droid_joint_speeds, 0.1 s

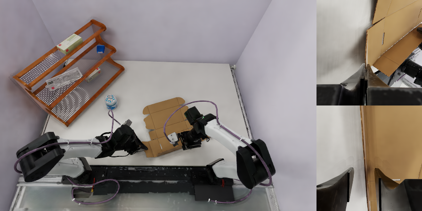R joints 27 73 39 -53 -19 -80, 154 -200 34, -11 32 -94, 95 30 -1, 34. L joints -55 73 18 12 4 -79, 135 25 37, 36 -65 -67, 23 -64 73, 1. Camera -184 1 969, 52 -4 -85, 0 -100 5

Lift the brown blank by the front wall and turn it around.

[0.00, -0.14, 0.31, -0.45, 0.00, 0.00, 0.61, 0.00, 0.00, 0.00, 0.00, 0.00, 0.00, 1.00]
